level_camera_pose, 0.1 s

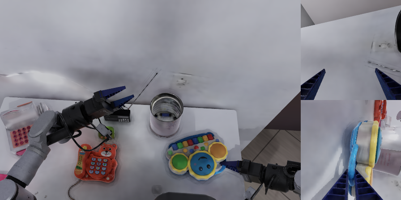R 289 1015 278, -84 45 29, -43 -89 14, 13. L -73 763 452, 92 -27 28, 20 95 25, 103. Camera 1053, 1 87 49, 100 -1 0
R572754319416545529457411514013 L482691363592473528520595525103

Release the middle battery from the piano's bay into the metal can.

R573757319421556526447417517000 L482691363592473527520595525103
